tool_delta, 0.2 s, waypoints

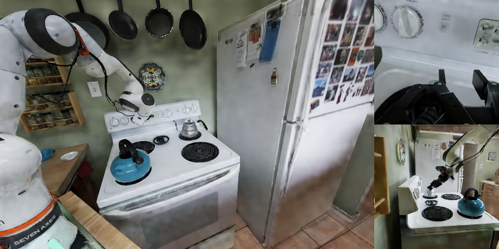R -366 322 944, -46 57 68, 84 2 55, 42. Camera 502, -3 37 93, 100 8 0

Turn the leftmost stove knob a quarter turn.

R533417501496504499499
